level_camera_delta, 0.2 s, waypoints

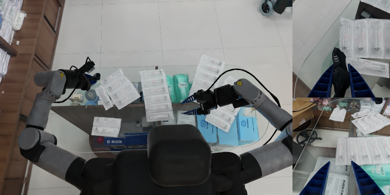R 202 1012 299, -81 57 -12, -15 0 99, 46. L -277 1046 463, 43 83 35, 63 0 -77, 30. Camera 1134, 1 94 33, 100 -1 0

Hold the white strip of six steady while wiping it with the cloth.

R500500500500500500501 L472503490496499503494
